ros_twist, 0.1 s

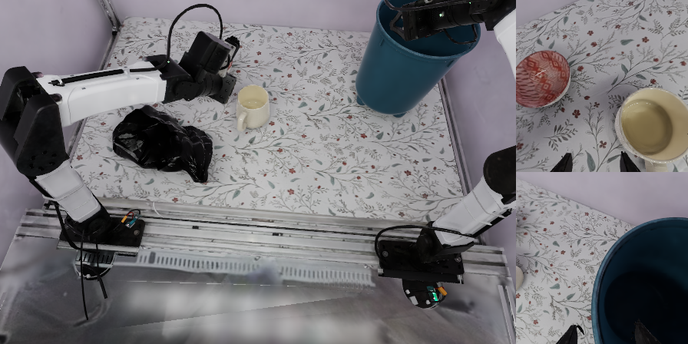R 442 -274 321, 64 31 -71, 47 -88 4, 47. L 385 127 154, 68 -21 -70, -41 -90 -13, 37. Camera -155 4 768, 42 2 -91, 8 -100 2

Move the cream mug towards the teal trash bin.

right_twist: {linear: {x: 0.019, y: 0.015, z: -0.007}, angular: {x: -0.21, y: 0.16, z: 0.23}}
right_gripper: {position: 0.040}
left_twist: {linear: {x: 0.042, y: -0.035, z: -0.100}, angular: {x: 0.03, y: 0.07, z: -0.01}}
left_gripper: {position: 0.030}
